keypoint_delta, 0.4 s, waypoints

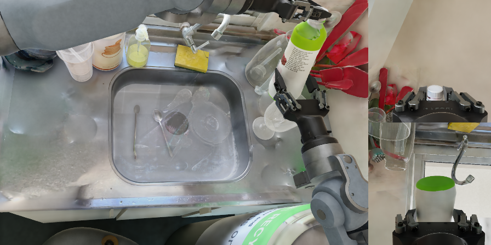R 383 543 347, -11 16 98, -99 4 -12, 66. L 375 414 407, 98 15 12, 17 -46 -87, 30. Camera 988, 23 91 34, 97 -25 0

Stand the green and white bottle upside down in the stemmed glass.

R479500498528490488559500516 L510481467486538573470524544
